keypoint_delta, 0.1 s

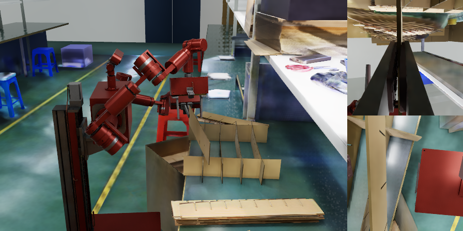R 72 551 1507, 4 97 -23, -99 0 -15, 94. L 79 624 1718, 15 21 -97, 99 0 15, 2. Base. Head 0 35. Camera 821, 0 34 94, 100 0 0

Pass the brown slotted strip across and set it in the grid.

R500500500495500499504500501 L500500500495500499504500501 B500500500
